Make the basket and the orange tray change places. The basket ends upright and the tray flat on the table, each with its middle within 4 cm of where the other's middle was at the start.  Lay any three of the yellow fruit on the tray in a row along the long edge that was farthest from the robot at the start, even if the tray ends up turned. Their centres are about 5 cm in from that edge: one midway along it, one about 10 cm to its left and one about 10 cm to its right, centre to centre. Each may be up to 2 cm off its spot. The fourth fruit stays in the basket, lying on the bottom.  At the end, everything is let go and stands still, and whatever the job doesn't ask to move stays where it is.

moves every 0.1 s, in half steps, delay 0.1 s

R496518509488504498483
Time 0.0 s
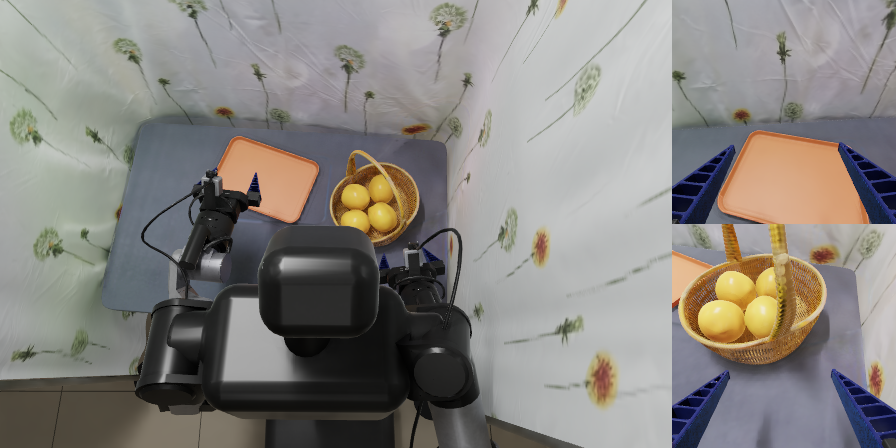C572 R541793327489557582599498515104e556732208 L433766374516528595599496484104e417758243

R490536520478508498483
R485524534475508495474
R489518533469508490482 Le465492501
R492490539473504482474e508580614 L484522509493504503500e436488516
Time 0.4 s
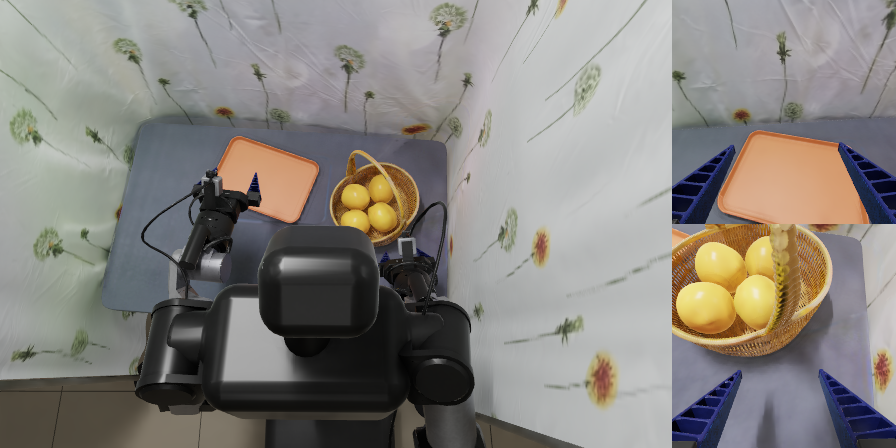C572 R540799330496571570599495510075e551743218 L432766374516528595599496484104e415758244

R495470544476500477482e528572636 L472544517487508505500
R500450553489492473488 L457554520484504507492
R499442555497488473500 L460550518484504507492
R499458536498490481500e525516587 L471536513489504506495e450484525
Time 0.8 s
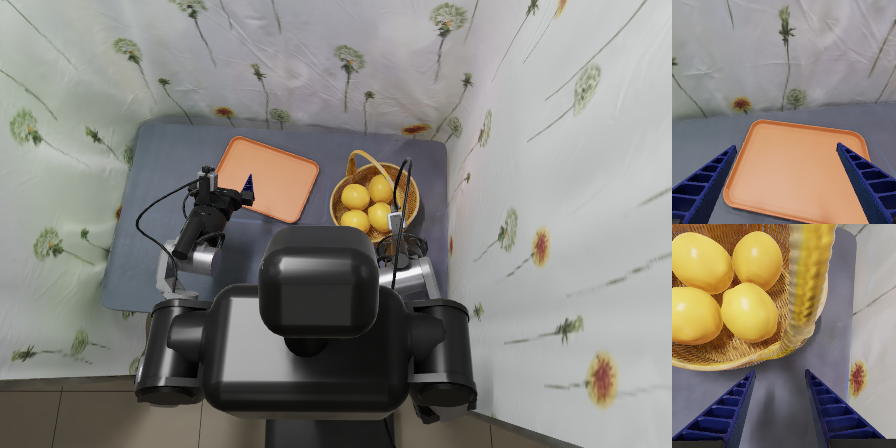C572 R541793338510580559597479513051e553756242 L428774377520537591598497480098e404755249

R494460540504488482500e533506578 L469534514491504506484e452480527
R501452547507484475500 L468544518487506505485
R497462536506488481500 L471536514489502504492
R498464538508486481500 L469538514489502504485
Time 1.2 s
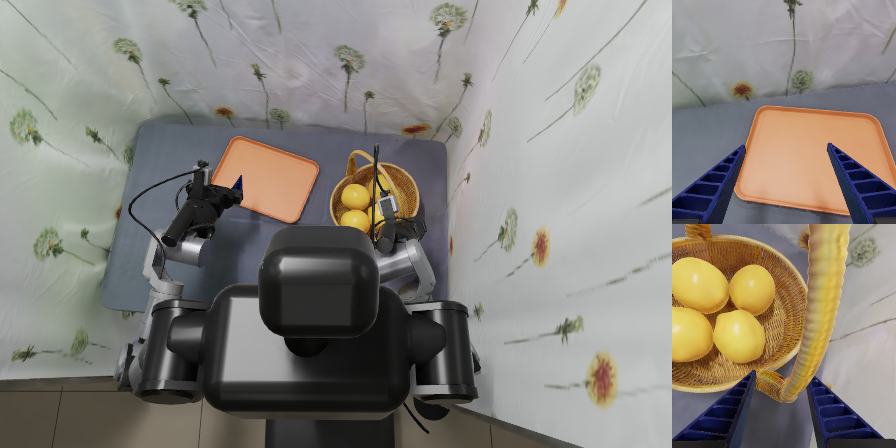C572 R541784346517577562591464520051e557759258 L422782380522545587597498476082e395752255

R499458547511482476500 L464550517485506505486
R497470534509488484500 L469534514491504506492
R494472531509486484500 L469536514491502506484
R493460545515482476500 L464550517486504507485
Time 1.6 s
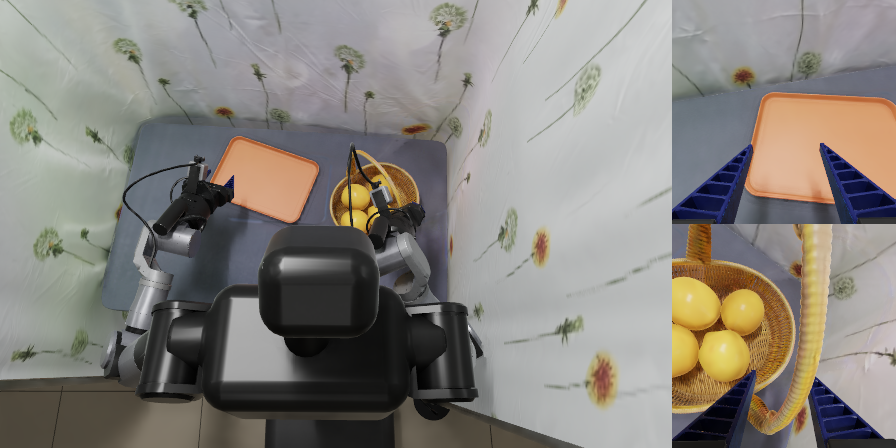C572 R541777355521569570581448527051e559758266 L417791382524553581596498472060e388748262

R488458549517482475500 L457552520484504507478
R488466538515484478500e497500514 L464546517487504505485
R490474529511488484500e491502504 L467536514491502506492
R493488515505494493500 L476520507495500505500
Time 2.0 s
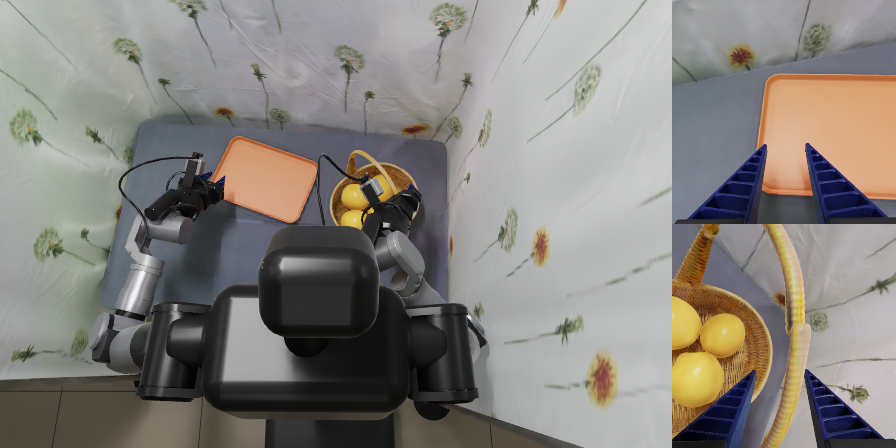C572 R539769363522558578570434529051e560757270 L411799385526560576595499469039e385745269

R491490513504496493500 L480516506495500503495
R491486515506494491500 L482520507
R491488513506494491500 L478520508495500503500
R494490509505496493500e489504494 L481516504495500503500
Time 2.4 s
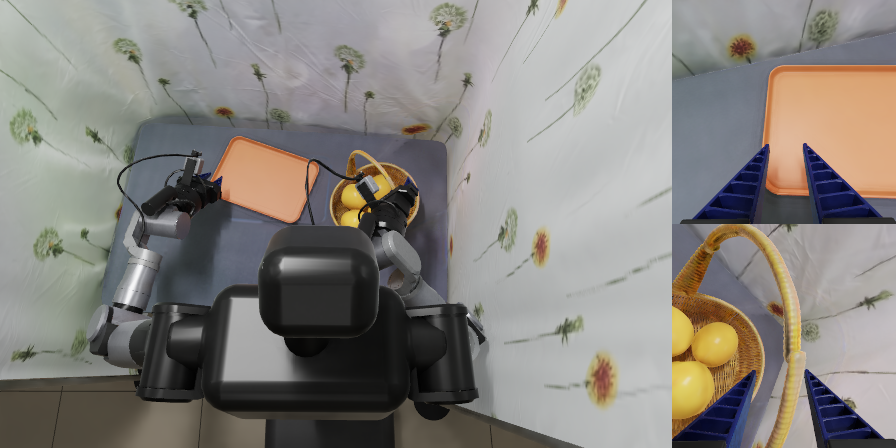C572 R538767366522554581565429529051e559757271 L409803387526563573594499467035e384744272

R494492509503496495500e487504493 L481510504
R497496505503498496500 L485512503497498504500
R498492508505498495500 L483512505495500503500
R495494507503498495500 L485512505
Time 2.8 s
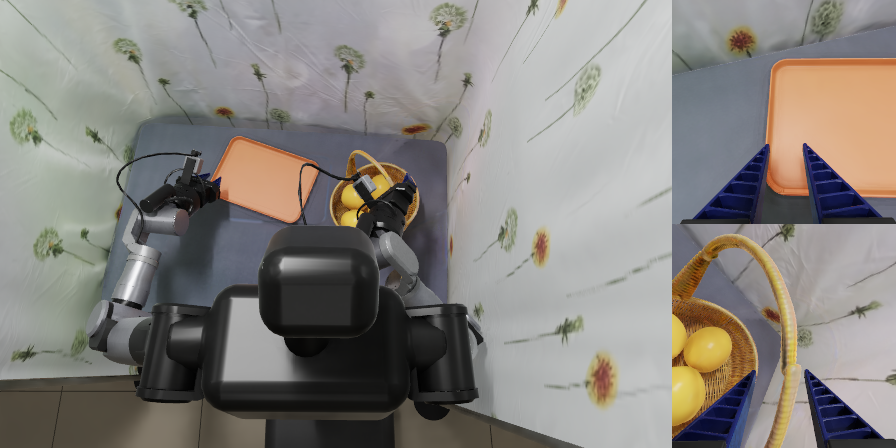C572 R537765367523550584561426528051e558758270 L408806388526564572594499466035e383743274

R496494507503498495500 L481512502
R497496504 L485506501
L487502502
L489500502
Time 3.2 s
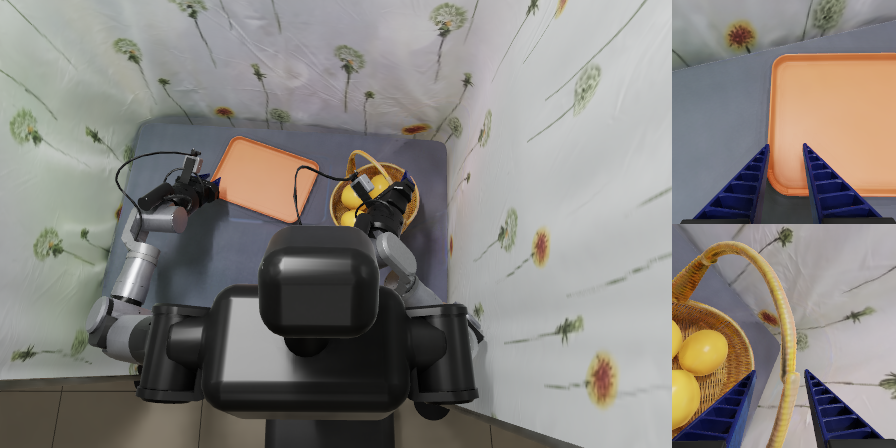C572 R537764368523548585559424527051e559758271 L407807388527565571594499466035e383743276

L490500500
L490500500
L490500500
L492500500
L496500501
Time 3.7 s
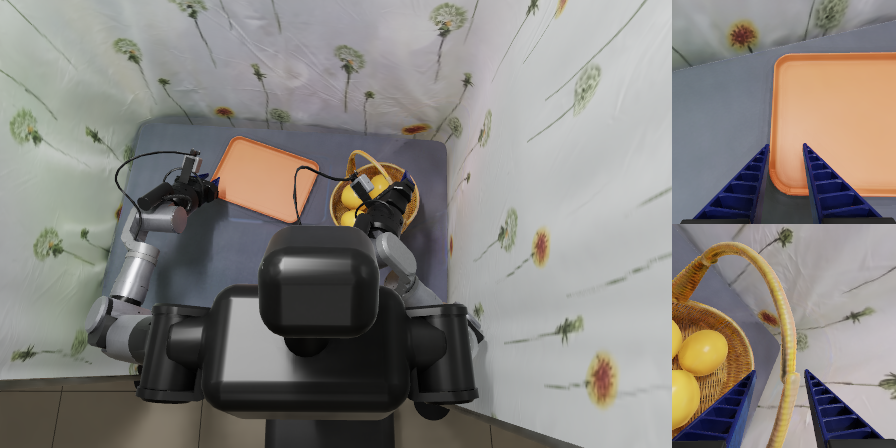C572 R536764368523548585559424527051e559758271 L406807388526566571594499466035e383742276

hold
hold
R493484496504500493500
R483470493507502485500
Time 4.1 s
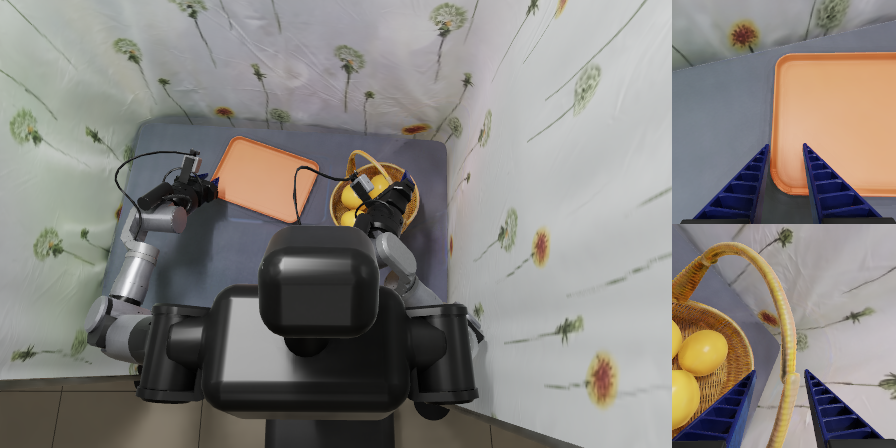C572 R537763368524547585558423526051e558758272 L406807388526566571594499467035e383742276

R465464489510504480500 L486520507493502503500
R457460489511504476500 L473540513487506505500
R457470500508502479500e445508511 L479548514491504504500
R465480509507502483500e450506504 L492548511
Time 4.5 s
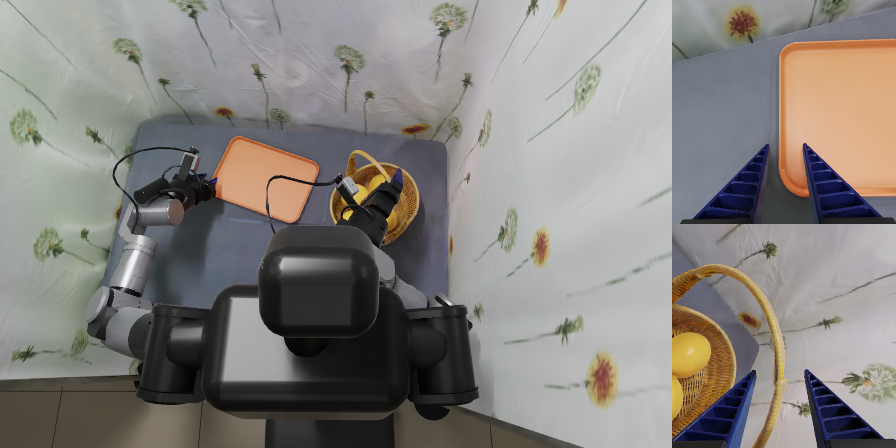C572 R531755367533535587545413518051e551758276 L403812390526569567593500464035e384741281

R484498517502502490500 L503542505496500499500
R495504524 L501528504
R503502515500502498460 L501512504500500500466
R501500504502500500460 L502506500500500500466
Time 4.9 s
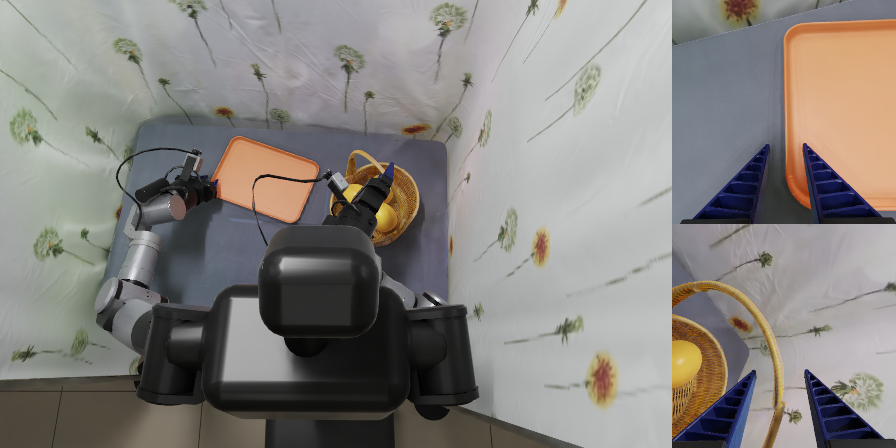C572 R528753370536531588539409516043e546759277 L402819391525571566593500464027e387742285

R498500500500500502465 L502500498500500500481
R500502498500500500484 L504500499
R500498500502500500492
R500498500500500500492
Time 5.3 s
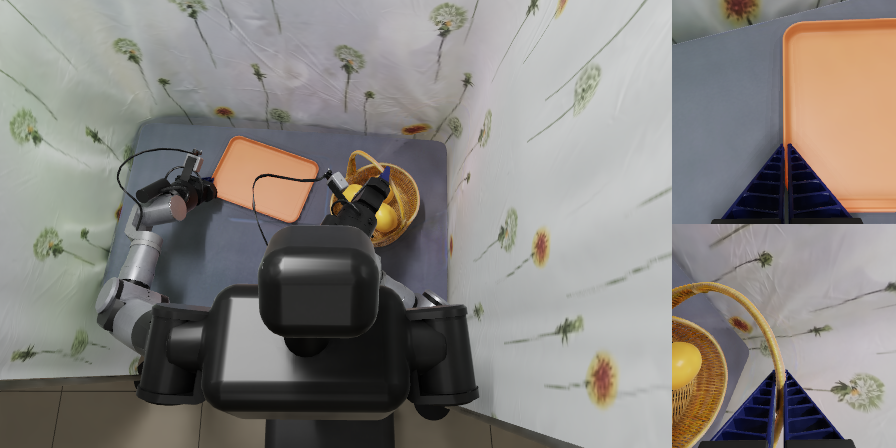C572 R528754370536531588539409516009e546759277 L402819391525571566593500465005e387742285

R500498500500500500492
R503480505
R505466507
R504464509
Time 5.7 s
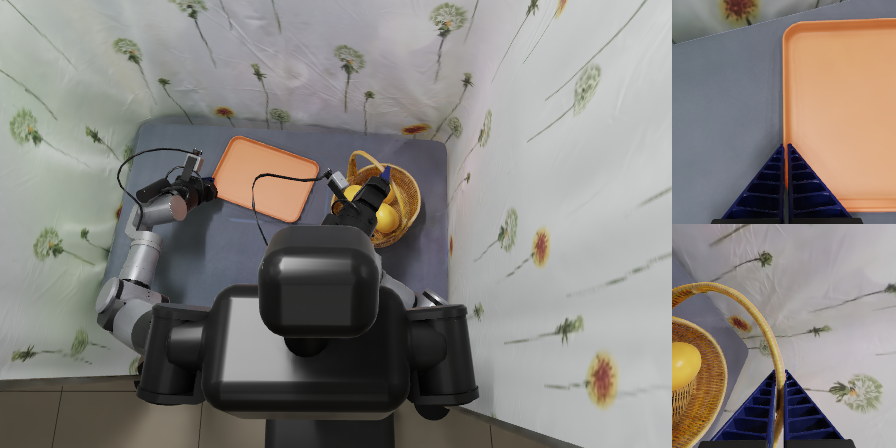C572 R528752371536531588538409517009e546759278 L402819391525571566593500464005e387743285

R504472509
R506476509
R506478509
R505482507e489500504
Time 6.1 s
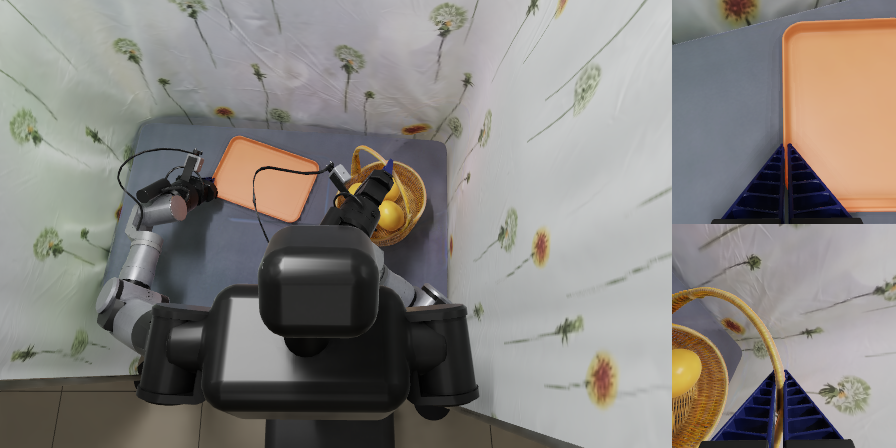C572 R529747372536531588539409516009e545758281 L402819391525571566593500464005e387743285

R503484507e489500502
R503486507
R503486507
R503484507
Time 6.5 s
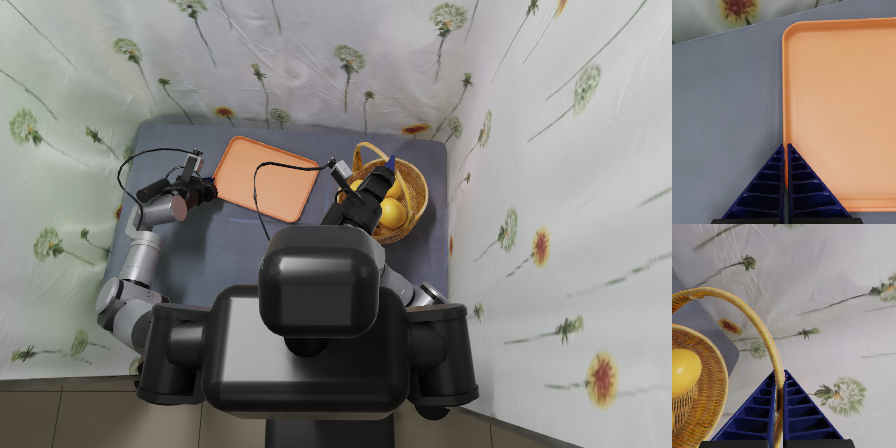C572 R530745374536531588539409516009e543758282 L402819391525571566593500464005e387743285

R503488505
R502492502
R500496500
R500496500
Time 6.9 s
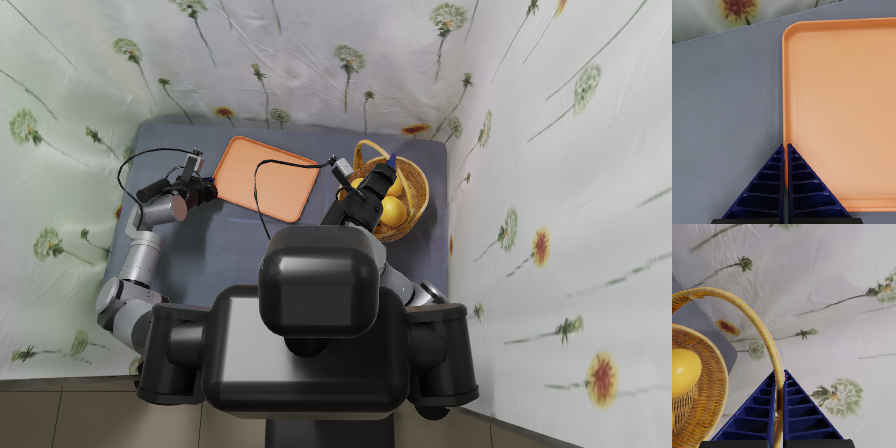C572 R530744374536531588539409516009e543758283 L402819391525571566593500464005e387743285

R500496502
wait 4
R498500500500498500492 L514496493
R498500500502494502492 L529490487500498500496
R500500502502490502492 L547492479500498500496
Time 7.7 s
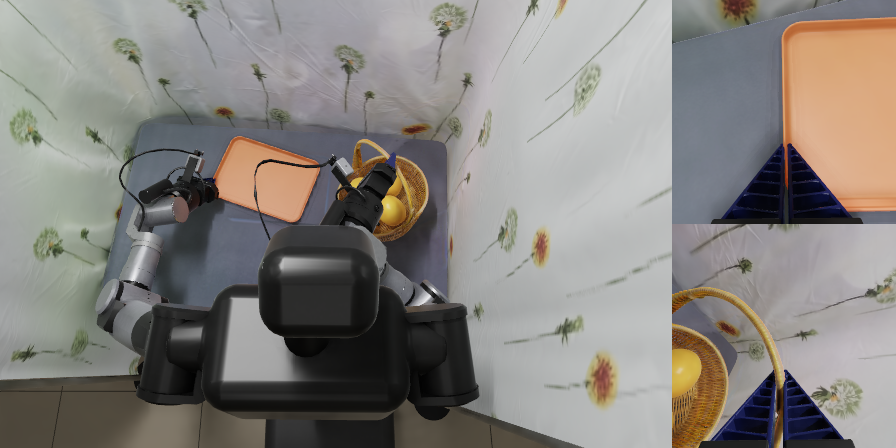C572 R530743374535531588539409516009e544758283 L404819390525571566594500465005e387743284

R502500500502490500492 L560496475500496498496
R502498500502492500492 L567498473
R498500500502490502492 L569496473502496500496
R500500500502490502492 L562496474
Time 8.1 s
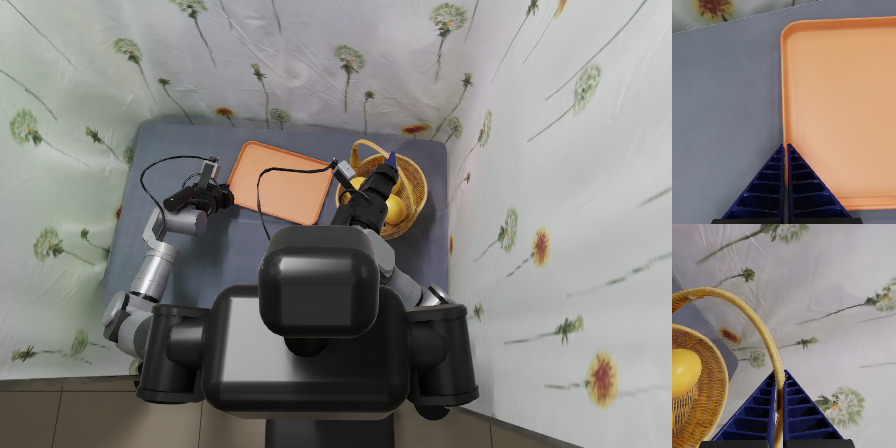C572 R529743375528530591539410518009e548758281 L416819385522571566595500468005e390748278

R502500498502492500492 L565496472500496498496
R502500500502492500492 L562496474
R500502500500492502492 L569496473500496498496
L540498484
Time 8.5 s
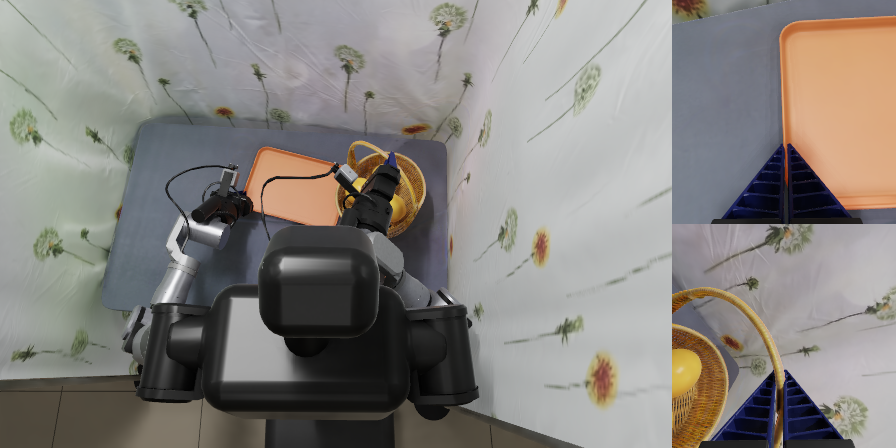C572 R529743375522530593539410520009e552758278 L429819379520571567596500471005e398754271

R502498500502496500492 L542498482500498498496
R500500500502492500492 L549498477502496500496
R502500500502492500492 L569500469500496498496
Re522494500 L540500482
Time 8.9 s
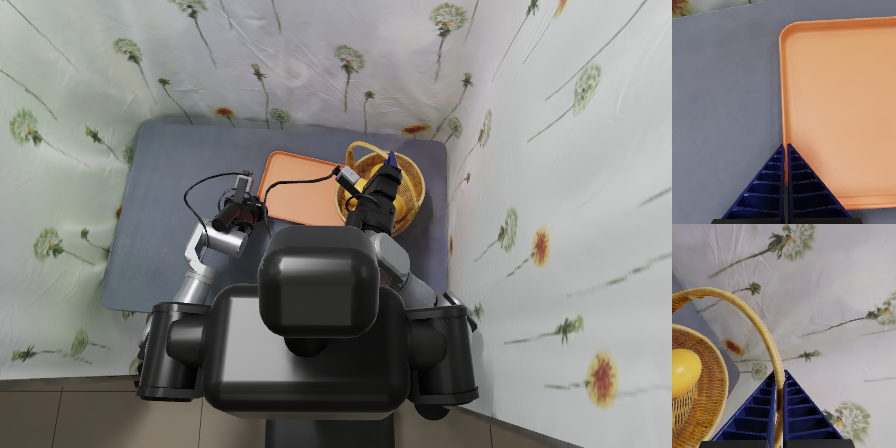C572 R529743375517529594538410521009e556757277 L439818375518571568597500474005e406758267

R502500500502496500492e522494500 L542498482500498500496
R498500500500492500492 L551498478500496500496
R496500499500492502492 L571500469498496498496e534508484
L538500483e502500498
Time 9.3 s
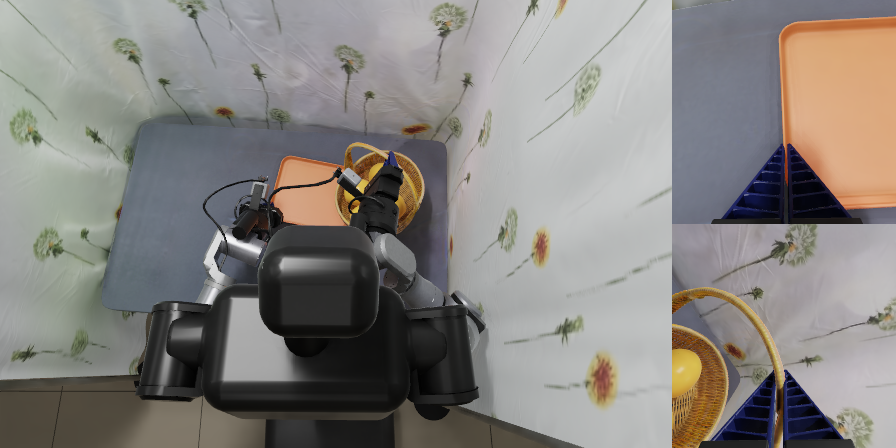C572 R528743375513529595538410522009e560756277 L449818370516571569597500477005e414760263

R502498498502498500492 L544500482500500500496
R502500498502496500492 L551498478502496500496
R502500500500494500492 L563500472
L558502475e509502506
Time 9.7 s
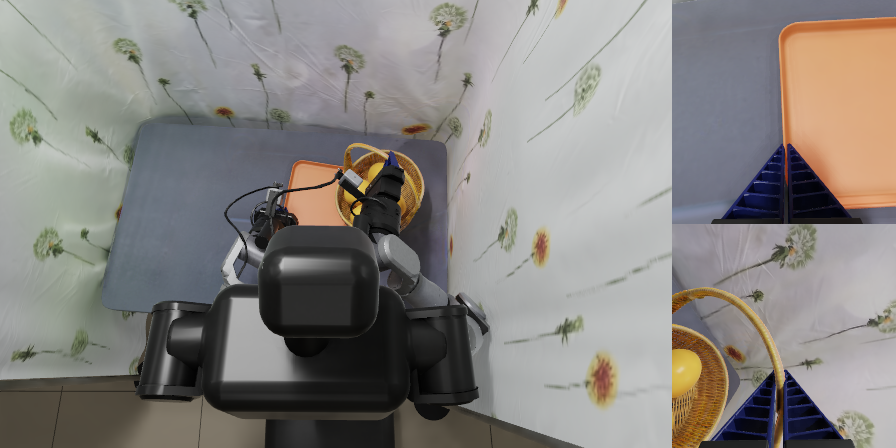C572 R528743375510529595538410523009e562756276 L461818365515571569598500479005e420761261

L564500478e503500515
L554500484
L555502482
L553502480e515502515
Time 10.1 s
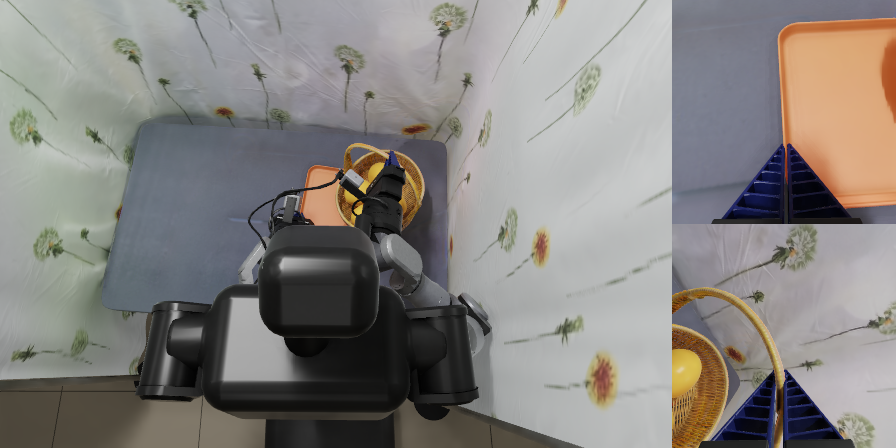C572 R529743375509528595538410523009e563755276 L471818362515570570598500479005e423762261

L555504478e505500524
L537502489
L531504490
L526504491e497500524
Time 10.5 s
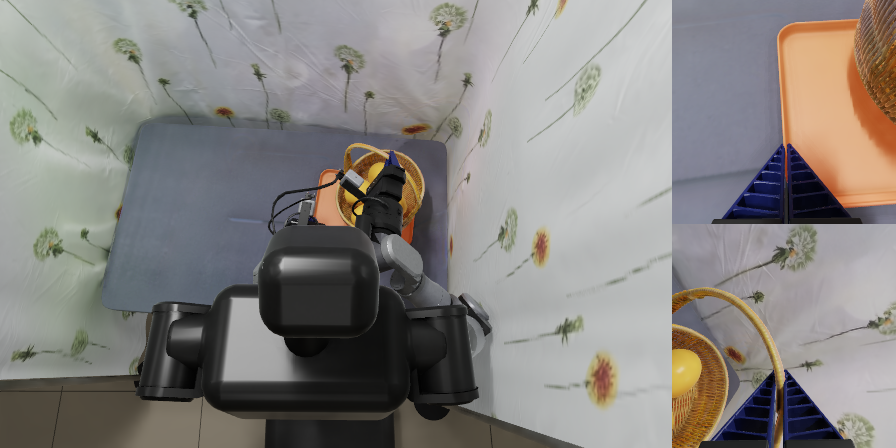C572 R529743375509528595537410523009e563755275 L480818358515570569598499479005e425762264

L524504493e487498532
L517502497
L515504497
L511504496e489496526
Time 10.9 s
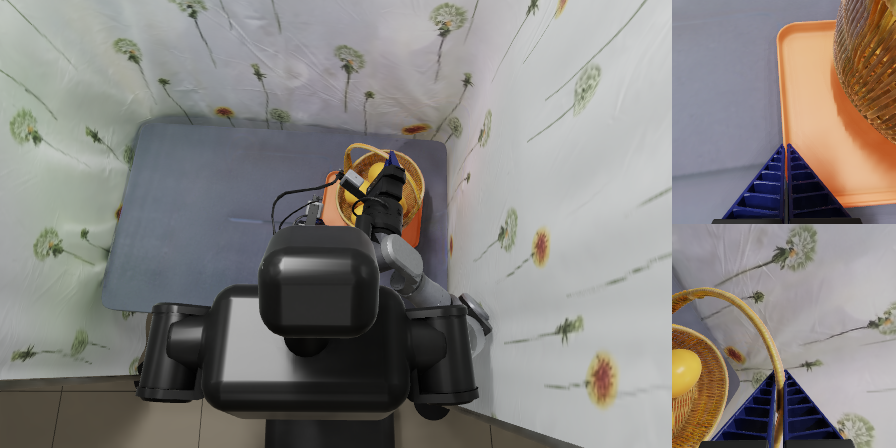C572 R529743375509528595538410523009e563755275 L485818357515570569598499479005e425762268

L511504496e483496533
L511502498
L511504496
L507504497e491496523
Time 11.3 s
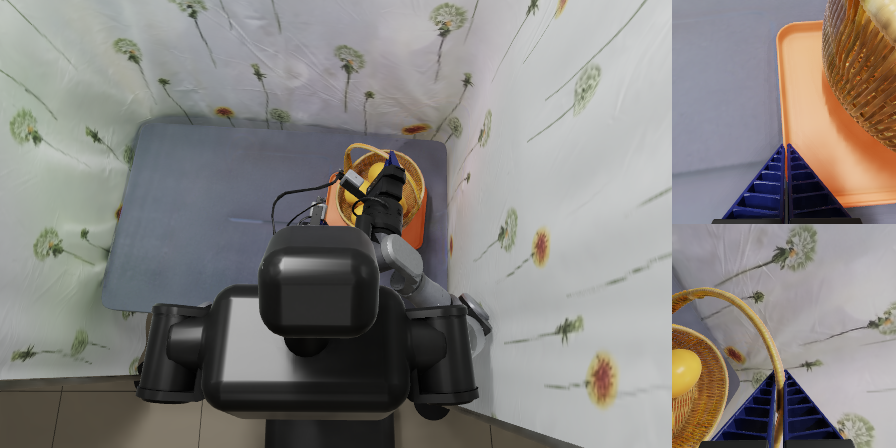C572 R529743375509528595538410523009e563755275 L488819356515570569598499479005e424761271

Le487496524
hold
hold
L496502499
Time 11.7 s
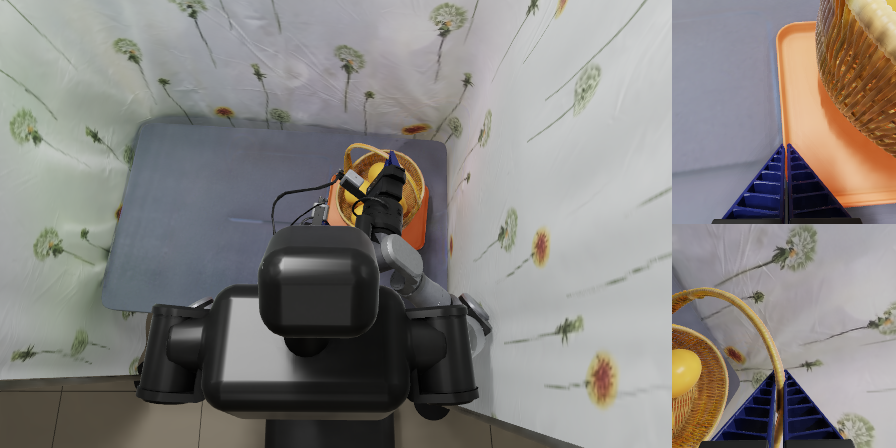C572 R529743375509528595538410523009e563755275 L488819356515570569598499479005e423761274

L496502499
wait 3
L498500502500502502520
L500500502500502502520
L504498501500500500514
hold
hold
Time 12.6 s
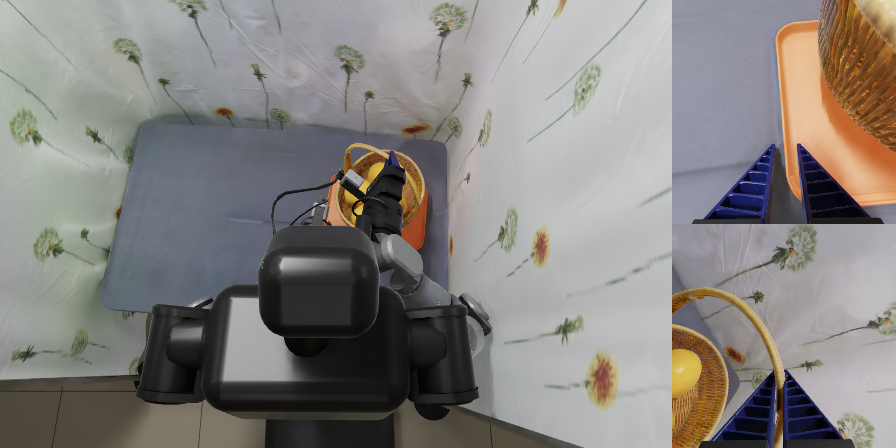C572 R529743375509528595538410523009e563755275 L488819356515571569598500479023e423761274

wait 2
L487474493502498492500
L472448488503494486500
L477462493502494490500
L475464495503494484500e455492491
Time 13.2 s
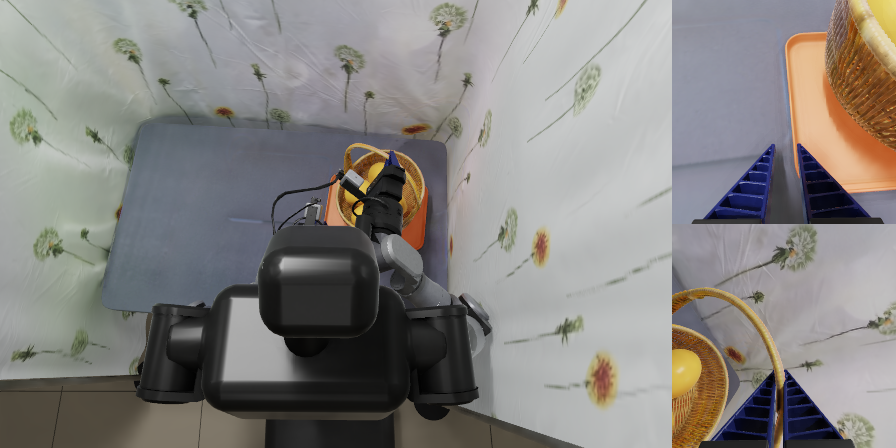C572 R529743375509528595538410523009e563755275 L485814354517569570598495481024e418760271

L456456493505490476500e435488479
L458454494504490478500
R484500499500496500492 L458454494503490476500
R469500500500492500492 L450452496506488473500
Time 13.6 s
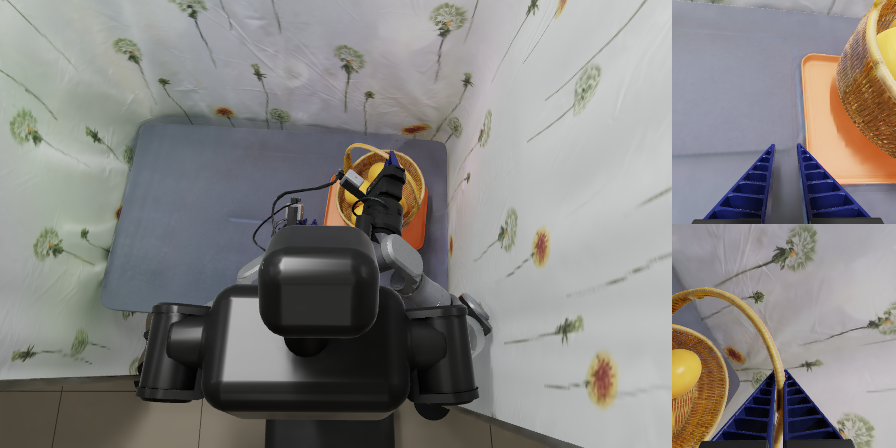C572 R528743375509528595537410523009e563755276 L477805353522565573597481487024e408758267

R467500502502492500492 L456464497504488478500
R453500503502486500492 L458466496504490478500
R434500501500482500492 L447458498506488473500
R443500501500484500492 L454468497504490478500
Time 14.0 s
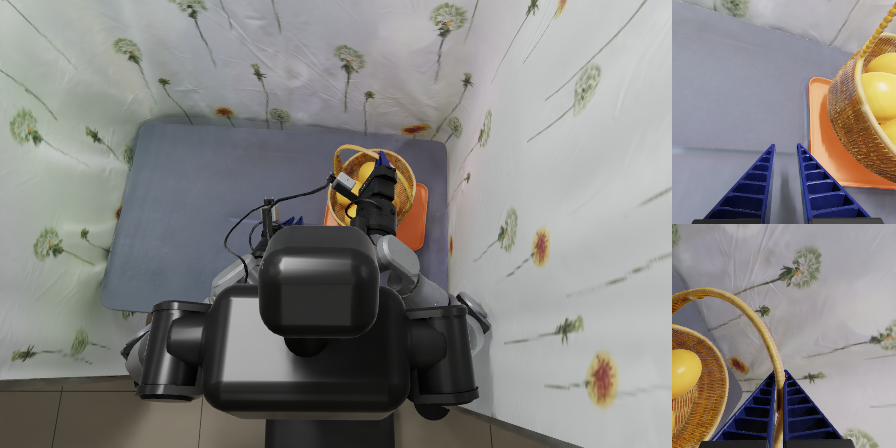C572 R521743375501528596536410525009e562755276 L468797352527558577593464494024e398754259

R442500503500484500492 L460470498504490482500e476480456
R432502503498482500492 L458468498504490478500e477476453
R422500503500478500492 L451466498505488476500
R424498501500478500492 L449468498504488478500
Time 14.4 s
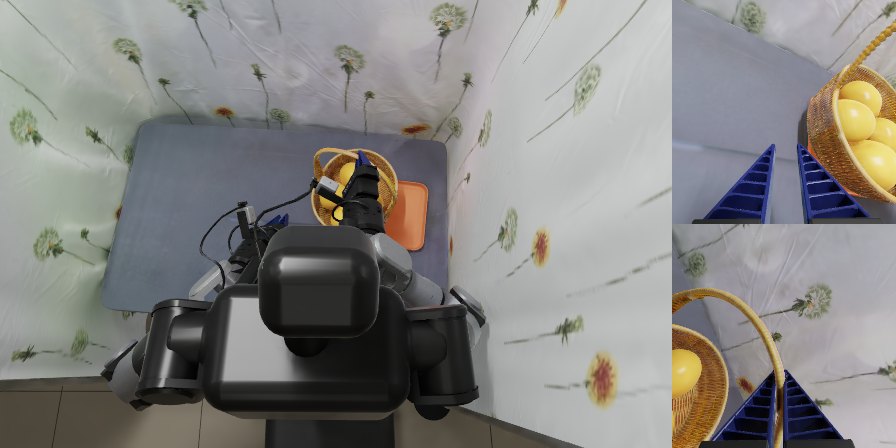C572 R508743376489528595532410530009e559755280 L459791352530551581586449500024e391749249

R424500501500478500492 L449468498504488478500
R422498501500480500492 L451470498504490478500
R424500501500480500492 L451468498505490476506
R424500503500478500492 L449468498505488476506
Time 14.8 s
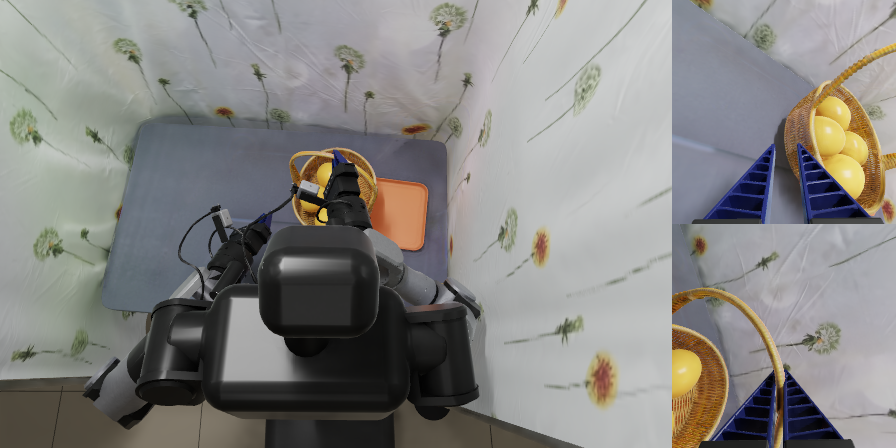C572 R493743376475528593527410535009e557755284 L449784352532543585576435505025e387742241

R426500502500478500492 L449470498504488478500
R424498501502480500492 L449470498504490478506
R422500501502480500492 L447470498504490478506
R422502501500478500492e492482541 L447472498504488480500
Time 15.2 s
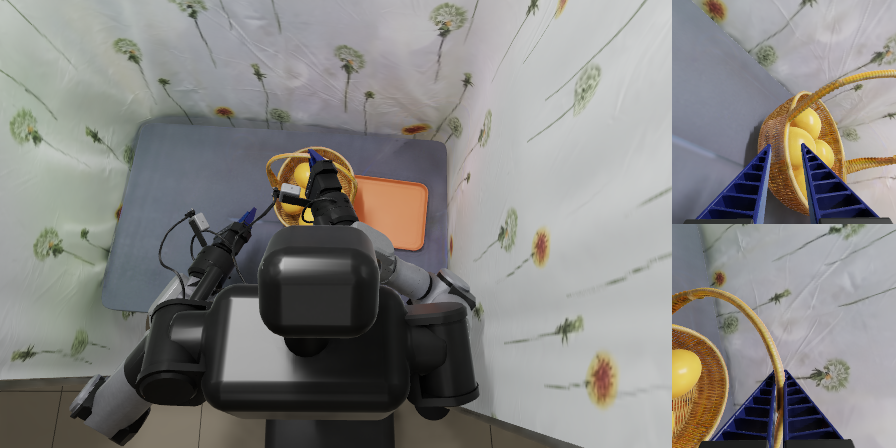C572 R478743377461528588522410538009e554753289 L440778351532535588563423508033e385737233

R424502501500478498492e493478545 L445472497504488478506
R426502502502478498492 L445470499505488476506
R433506501500482500492 L447474498504488480500
R439512500500484500492 L444472497505488476506
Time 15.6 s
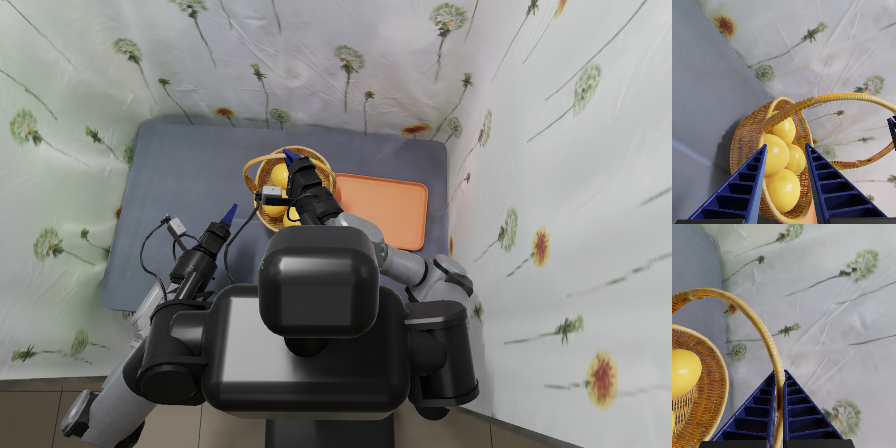C572 R463744377448528581516410541009e552750296 L429772351529527592548413510040e385732227

R445518501500484498492 L437468498506486473506
R461518500500488498492e498486522 L449476498504490480500
R478524500e504492511 L455476499504490482505
R488532500 L453474499504490480505
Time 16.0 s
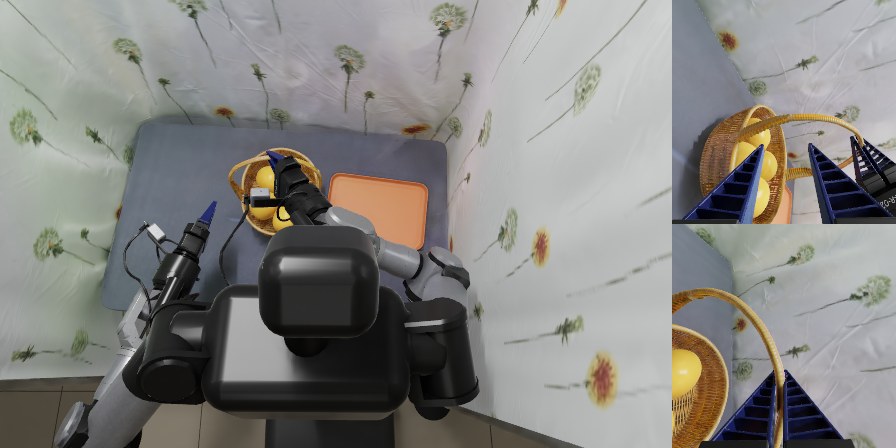C572 R454747377441528576513410542009e550749300 L418766351526519595531406510046e385729223

R492538498 L455476499504490482500
R495526497 L467486500502494488500
R495510497498498500537 L476488499502494490500
R496502499500498500537e506492511 L476488497502494490500
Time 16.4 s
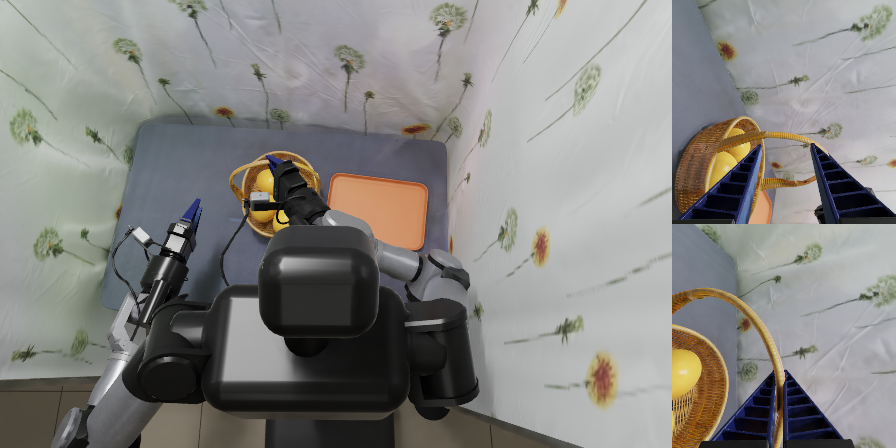C572 R453753377441528576512410542014e551749299 L411762351522514597519402510050e385727222

R498500500500498500527 L478486498502496490500
R500512498498500498507 L482490500501496494500
R498512498 L485492501501498496500
R498512498 L488492500501498494500
